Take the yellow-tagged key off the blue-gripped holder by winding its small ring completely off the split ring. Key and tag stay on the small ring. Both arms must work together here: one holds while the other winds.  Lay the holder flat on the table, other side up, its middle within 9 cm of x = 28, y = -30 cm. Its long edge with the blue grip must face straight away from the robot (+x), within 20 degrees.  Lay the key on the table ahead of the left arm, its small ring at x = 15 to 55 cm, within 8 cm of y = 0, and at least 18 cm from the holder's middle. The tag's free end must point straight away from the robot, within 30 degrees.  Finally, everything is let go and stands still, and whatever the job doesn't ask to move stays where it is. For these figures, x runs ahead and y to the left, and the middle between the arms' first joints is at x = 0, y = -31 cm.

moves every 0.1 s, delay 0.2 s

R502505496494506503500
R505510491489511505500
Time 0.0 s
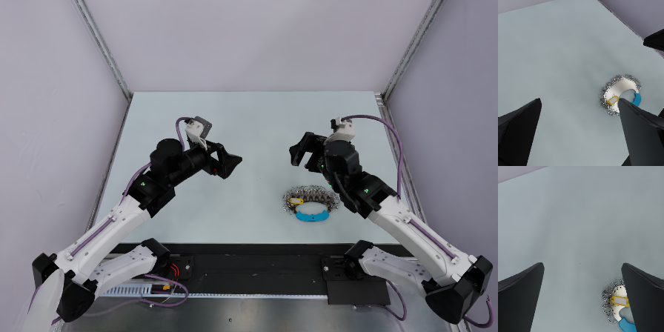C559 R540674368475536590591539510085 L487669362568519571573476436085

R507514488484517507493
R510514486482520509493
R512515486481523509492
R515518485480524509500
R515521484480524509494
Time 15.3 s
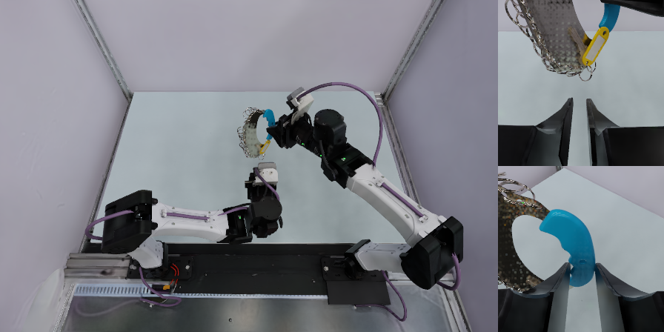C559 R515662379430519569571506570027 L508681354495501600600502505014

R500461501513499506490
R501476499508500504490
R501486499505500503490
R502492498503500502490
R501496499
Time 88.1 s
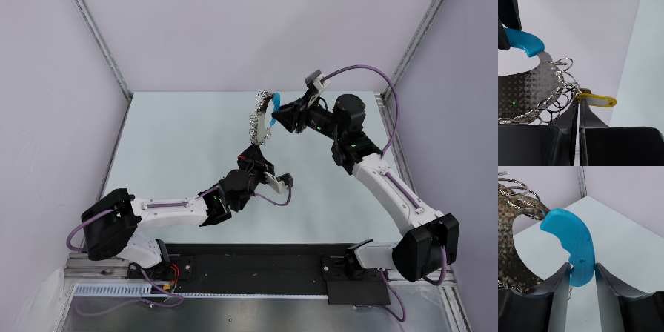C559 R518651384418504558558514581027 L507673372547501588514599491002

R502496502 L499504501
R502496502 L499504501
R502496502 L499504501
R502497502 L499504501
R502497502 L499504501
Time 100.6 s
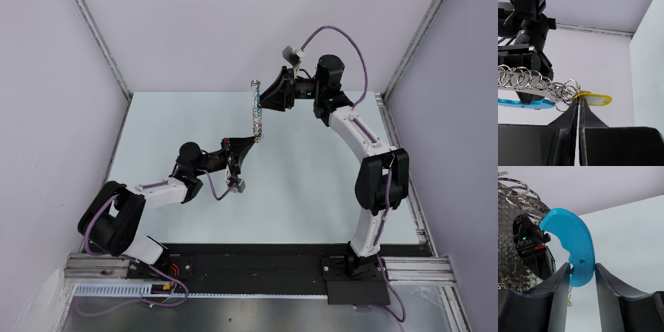C559 R506654394400502499500527596027 L505674375596491525511599493002

R503502485496498500490 L494484511505493496500
R503505481493495499490 L489480519507488494500
R503508479492493498490 L489480519507488494500
R503508479492493498490 L486481516507489495500
R502509483492493498490 L482485513506490496500
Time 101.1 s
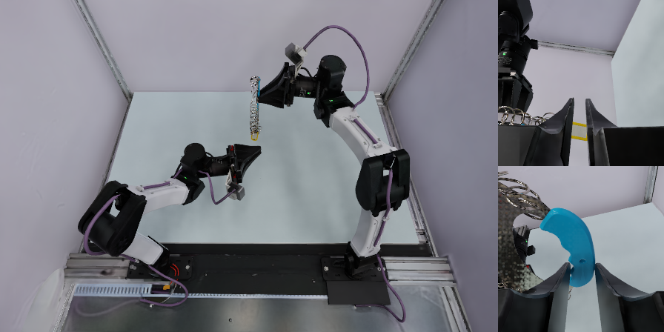C559 R506652398400500508508519598027 L509678369599496514506599486012

R501510487492494498490 L474491509504491497500
R500508492494496499490 L469494504504493497500
R504506495496504499490 L472492500499490496500
R507503496498511500490 L479490498494487495500
R510498496500518500490 L485489497489484494500
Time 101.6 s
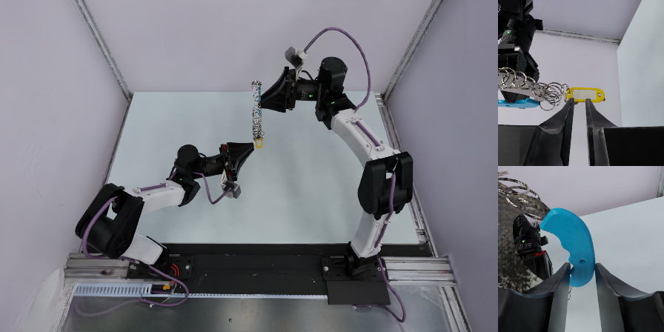C559 R507653393400501503503525597027 L503678372598494521508599488012

R511489498504522501490 L486492500484481494500
R511486501505525501490 L488500501481480494500
R511489504505526500490 L487506503478478494500
R511494506504527500490 L487510504477477494500
R510497506503527499490 L486510505477476493500
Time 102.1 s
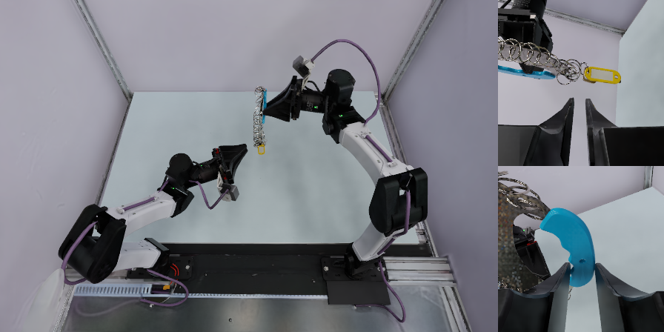C559 R511653388402502519519528594027 L499674368594491534517596479012

R509498505503527499490 L487508505478475492500
R510497506504527499490 L486509505479475492500
R511496506505528499490 L487509505480475491500
R512496505505528498490 L486508504481474490500
R512495505506528498490 L487506504482474488500
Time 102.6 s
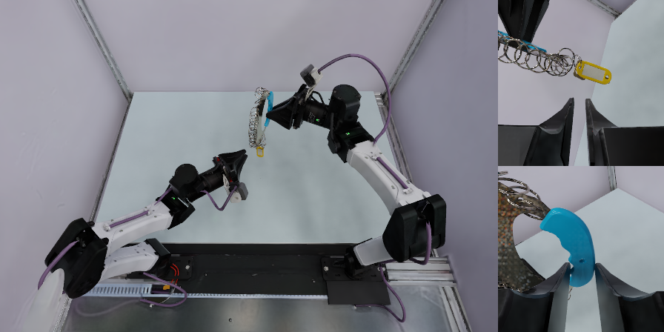C559 R514653384410504544543528586027 L499676364585494552530587461012

R513494505506528498490 L488504504482474487500
R514494505506529498490 L489501506484473486500
R515494505505529498490 L490498507485473485500
R515493504505529497490 L493494508486473483500
R515493503505530497490 L494490509487473482500
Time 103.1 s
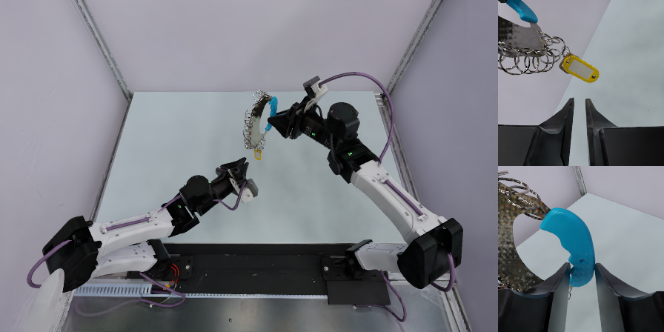C559 R515653380425505565564527572027 L499681361572500570547574451012

R514493507505524498490 L496487509489473480500
R513495511505518498490 L496487509490473479500
R512495515505513498490 L497488508491474479500
R509494515505509499490 L497486508492475478500
R506493512505507499490 L497482508495479480500
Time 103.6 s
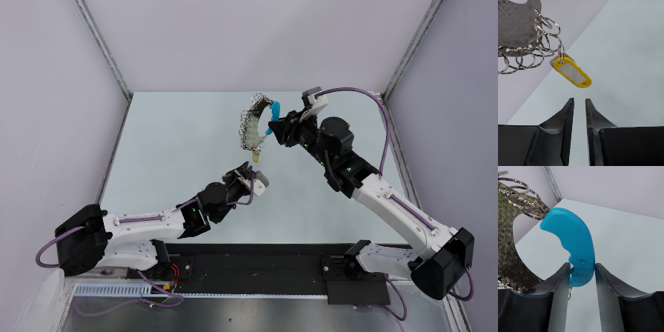C559 R517652377440506580578524557027 L501685361554505584567558454012

R504492511506505499490 L498481508496480480500
R502493509505504500490 L499483507497480480500
R500493507505502500490 L500484506497482482500
R498494505503501501490 L499485504499486485500
R498496503 L496483504501489489500
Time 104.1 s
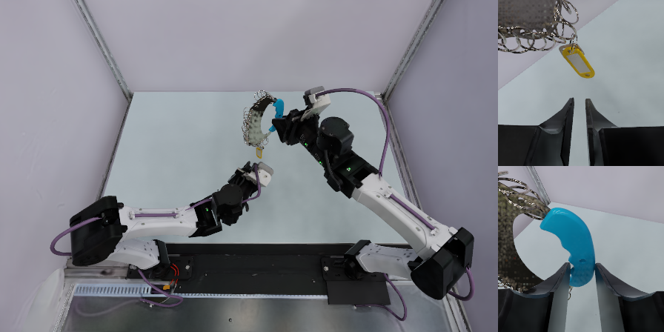C559 R519652379445505583582522553027 L503686362537506593583543464012

R498497501 L495483503502492491500
R499497499 L497484502502494493500
R499498499 L499484502502495494500
R499498499 L499486502502496495500
R499499499 L500490501501497497500
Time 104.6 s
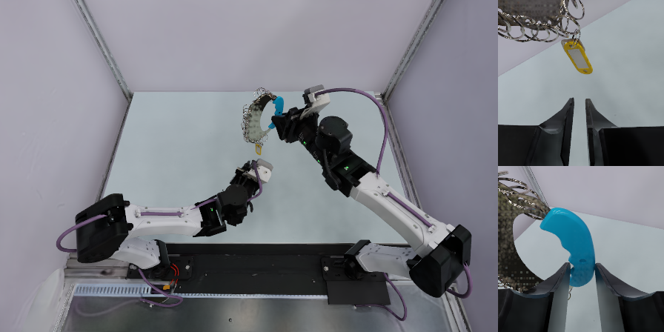C559 R519651381446503584583521552027 L502685363530504595589536471012

L499497500
R499498499
R499499499 L500502500
L501502500
L501502500
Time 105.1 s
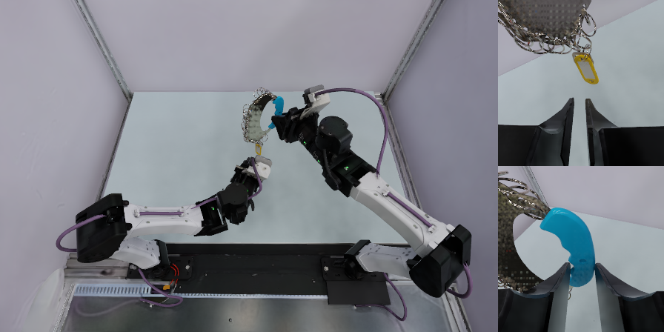C559 R519651381446503584583521552027 L502681363526501596591532475012

L501502500
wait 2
L498503500503501507500
L495504501506502513500
L493505502508502519500
L490506502510502522500
L488509503510502525500
L487509504511502526500
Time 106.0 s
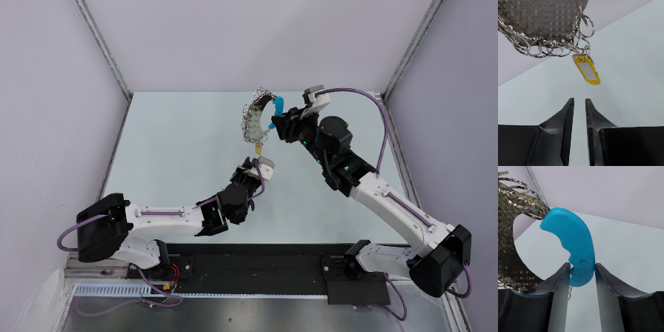C559 R519651381446503584583521552027 L502681363527500596588541475012

L488507505511502526500
L487505508512501525500
L486504511512501525500
L486503512513501525500
L486501512512501524500
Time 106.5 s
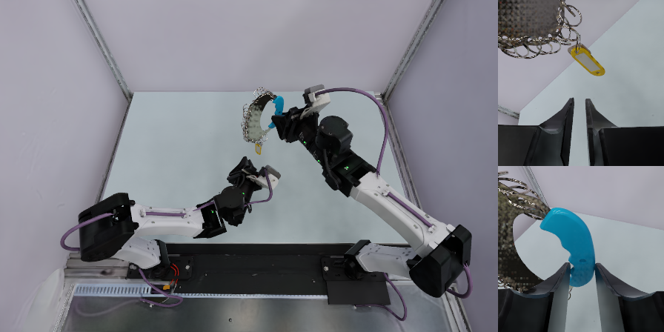C559 R519651381446503584583521552027 L499682364530497595572566479012

L488499510511501521500
L490499508510501518500
L491499508509501516500
L491501508509501516500
L490501508508500516500
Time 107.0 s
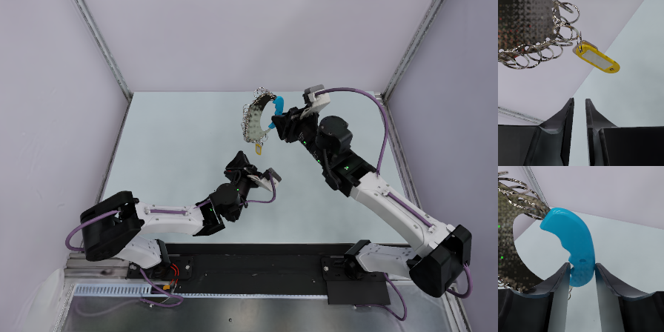C559 R519651381446503584583521552027 L496680368532494595554583487012

L491502507507500513500
L493503504505500510500
L494504502503501506500
L494505501502501504500
L493505500502500503500
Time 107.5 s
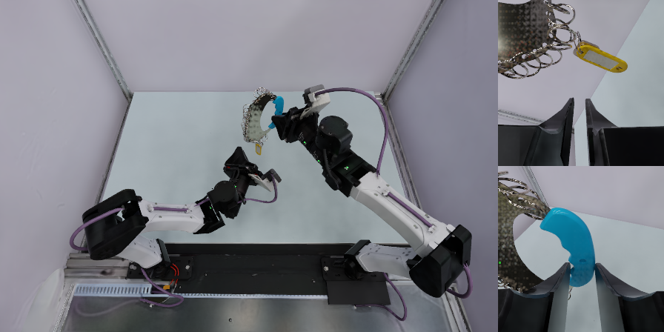C559 R519651381446503584583521552027 L495679371533492594542590493012

L492505500
L493504500
L496500501
L499498500
hold
